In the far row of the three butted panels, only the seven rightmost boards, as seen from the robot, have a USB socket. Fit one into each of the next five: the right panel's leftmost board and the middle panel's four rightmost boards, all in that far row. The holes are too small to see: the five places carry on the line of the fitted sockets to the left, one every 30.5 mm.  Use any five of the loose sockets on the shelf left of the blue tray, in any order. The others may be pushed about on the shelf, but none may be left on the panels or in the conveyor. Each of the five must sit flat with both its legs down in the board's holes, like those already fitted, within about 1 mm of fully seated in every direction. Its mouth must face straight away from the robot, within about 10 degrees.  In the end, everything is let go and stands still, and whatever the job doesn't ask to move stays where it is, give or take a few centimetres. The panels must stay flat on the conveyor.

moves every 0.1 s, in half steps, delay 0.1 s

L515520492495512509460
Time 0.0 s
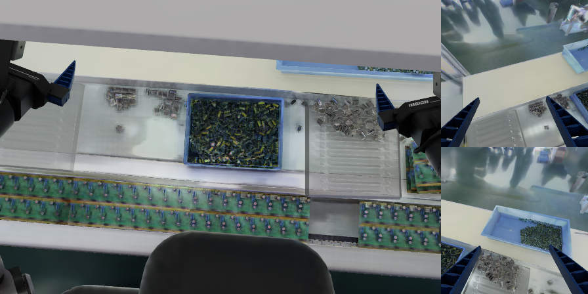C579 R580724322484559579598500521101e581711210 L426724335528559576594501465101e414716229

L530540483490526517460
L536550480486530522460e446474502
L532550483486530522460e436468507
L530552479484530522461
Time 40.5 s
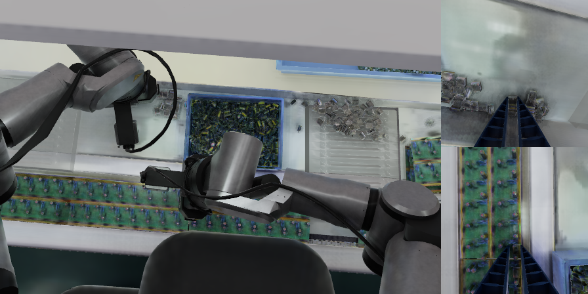C579 R482782282466594502508501600015e566700258 L454781329500600500401500487012e419680281

R508456497497498514500 L497454510498502482500
R517448490495494529500 L496444521498504466500
R531450493493494531507 L490442519500500462500
R530450495493496531507 L501444506498502460500
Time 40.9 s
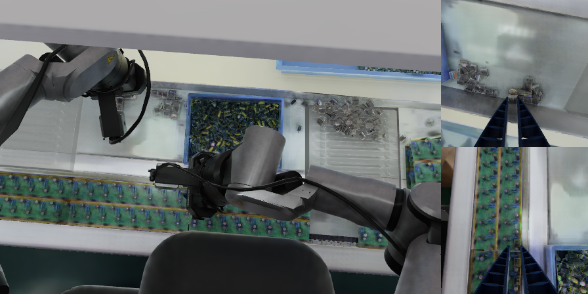C579 R484773282454589499504503600017e575697257 L453771331515599499402515490012e411677279

R530448501495496531500 L505444493498502460500
R530448501493496531500 L509444487498502462500
R530448503493496531500 L514446476498502462500
R531448507493496531500 L519446472500502460500
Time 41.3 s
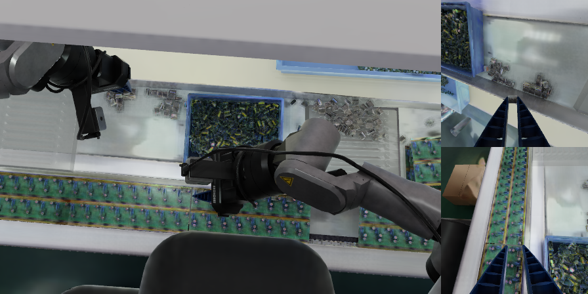C579 R489762281434575492497508600022e588692251 L455760329543590496410543492012e400675273

R531450509493496529500 L520450464500502460500
R531450509493496529500 L524452459500502462500
R527450509493496531500e507516469 L527454455500502462500
R528452513491496531500e500520476 L529454453500502460500e475532450
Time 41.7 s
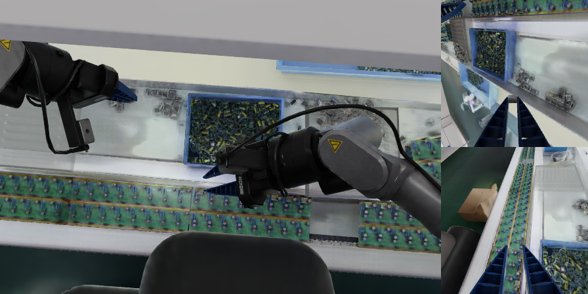C579 R495751282420558485489510599022e593691245 L461749321567574495426567495012e392677265

R520452514495504533500 L533458450500502460500e481538448
R518454514501512532500 L539458448500502460500
R517458508501512530500 L539462446498502462500
R517462510503512528500 L539464448498502462500
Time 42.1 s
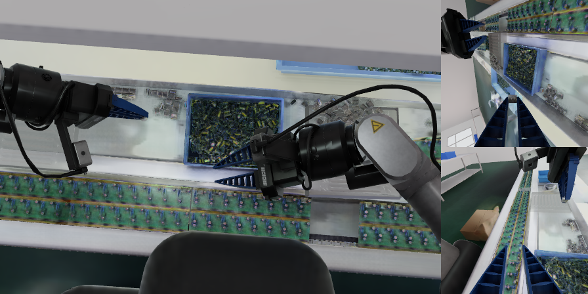C579 R499741285408538487490508599022e594695239 L468740310585552493448585496012e388683255

R509476507502508518500 L525478467500500476500
R505478506500508520500 L527478469502500476500
R505466510503510528500 L538468462502500466500
R505480506500506518500 L527482471500500476500
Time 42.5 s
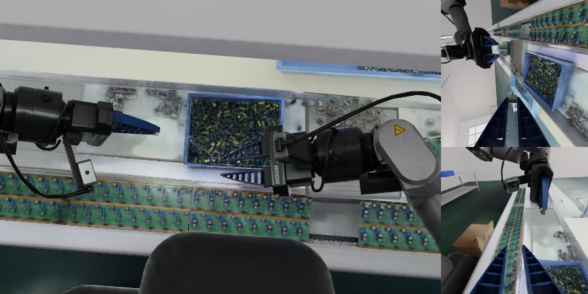C579 R502735287403522494495504600022e594698233 L474735302594532493468595497012e388689248

R500482504500506520500 L528482475500500476500
R497470508503510528500 L539470470502502466500
R495474509501512530500 L547478465500502462500
R493480507503510528500 L540480476498498466500
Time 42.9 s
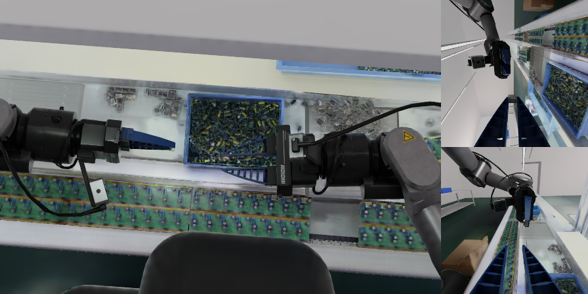C579 R502730289400506500501502600022e591702230 L482730295599511491489599499012e392697243

R494488505502506520500 L527486485500498476500
R492488503500506518500 L523490492500498480500
R490488503502506518500 L524490498500498478500
R490492501502506516500 L522492496500500480500
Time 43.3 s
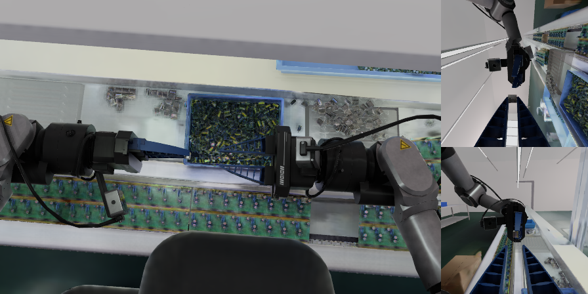C579 R500728290401491505505500600022e586707228 L488728292599493492507600498012e398704240

R492492503499506514500 L518492498500500484500
R494494501499504510500 L514492499501500490500
R492494501 L512496499
R490494501 L510496501
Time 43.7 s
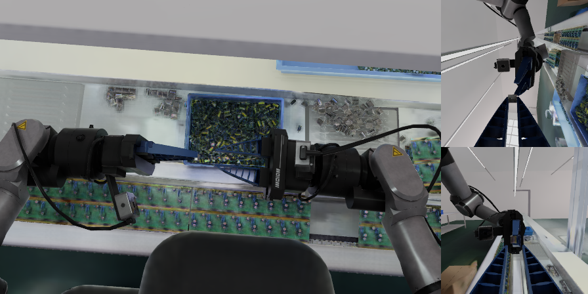C579 R499727290402484508509500600022e582709226 L491727291598483492517599499012e403708240

R488494501 L512496501
R488494501e505496510 L514496501e495494511
R486494499e505494510 L514496499e495492511
R492496499 L506498497
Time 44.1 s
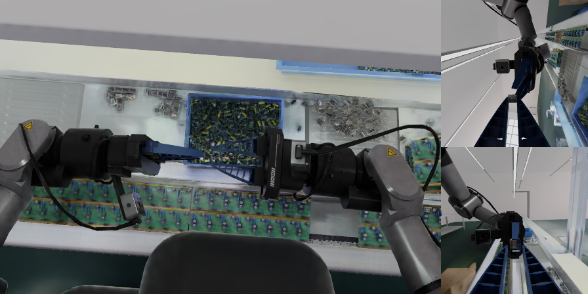C579 R497727290402483509509500600022e582709227 L494726291598483492517599499012e403708241

R498496498
hold
hold
hold
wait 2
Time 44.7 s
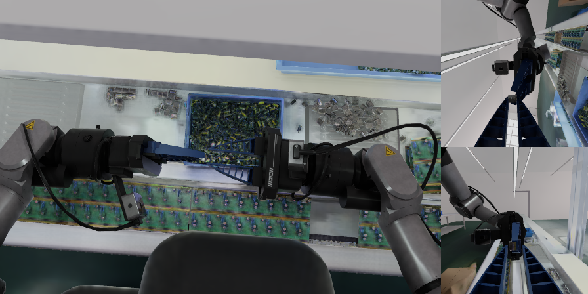C579 R496726290402483509509500600022e582709227 L494726291598483492517599499012e403707241

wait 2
R496498498
R490498497
R492500497
R492500497
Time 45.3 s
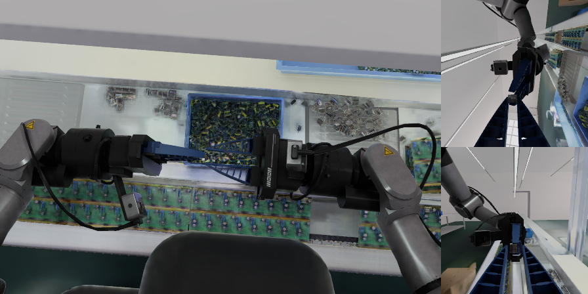C579 R495726290402483509509500600022e582709227 L494726291598483492517599499012e403707241

R490500499
R492500499500498500478
R496500498500498500478
R498500500500500500492
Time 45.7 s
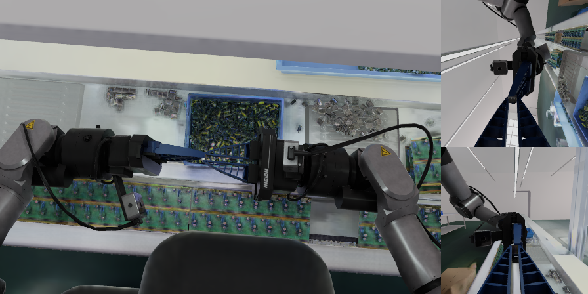C579 R494726290402483508508500600009e582709227 L494726291598483492517599499012e403707241

R498500500498500500493
R498500500498500500493
R498500500500500502493
hold
hold
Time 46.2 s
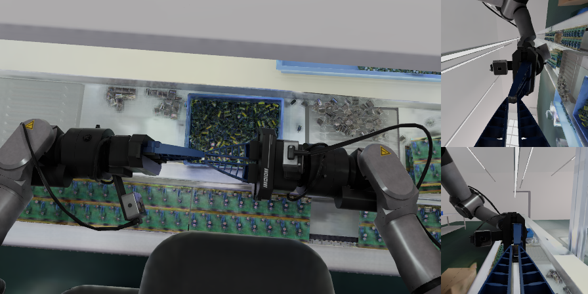C579 R494726290402483508508500600009e582709227 L494726291598483492517599499012e403707241

hold
hold
L502500500500500500514
L502500500500500500506
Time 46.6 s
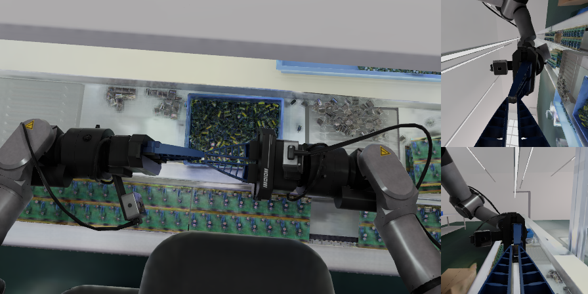C579 R494726290402482508508500600009e582709227 L494726291598483492517599499014e403707241

hold
hold
hold
hold
